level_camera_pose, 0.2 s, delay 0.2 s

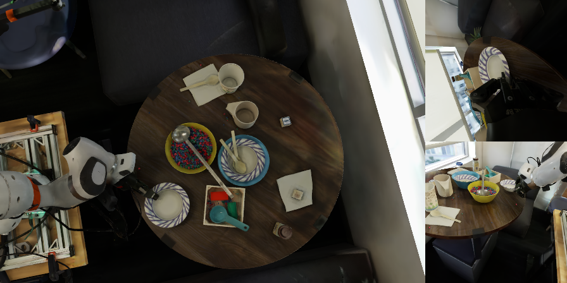R -205 1312 0, 59 69 -41, -57 72 39, 14. Camera 1347, 0 99 14, 100 0 0
R449828250559569459443572539014

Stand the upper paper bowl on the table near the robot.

R449830251559571461441571540015
